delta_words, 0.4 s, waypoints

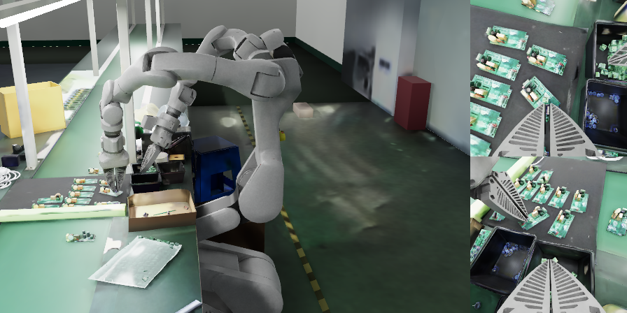R -357 750 1902, -46 84 -30, -47 6 88, 0. L -441 772 1774, -8 97 25, 93 -1 36, 7. Base. Camera 802, 0 34 94, 100 0 0

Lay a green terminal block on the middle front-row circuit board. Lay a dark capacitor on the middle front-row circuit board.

R right 1 tipaway 0 L left 1 down 2 tipaway 0 open 15
